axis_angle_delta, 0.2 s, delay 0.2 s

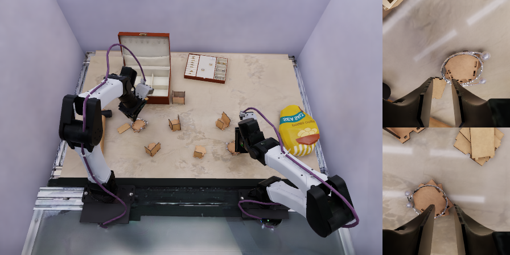R 218 -220 43, 60 5 -80, 9 -100 0, 27. L 335 254 42, 15 -11 -98, -58 -82 0, 27. Camera -193 -7 960, 47 0 -88, 3 -100 2

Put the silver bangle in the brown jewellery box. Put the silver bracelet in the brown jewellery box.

right position: 0.1 -0.1 -1.2; rotation: 0.14 -0.35 -0.92 0.5; gripper: 2.5
left position: 0.2 -0.3 -1.8; rotation: -0.22 -0.73 0.64 0.7; gripper: 2.6
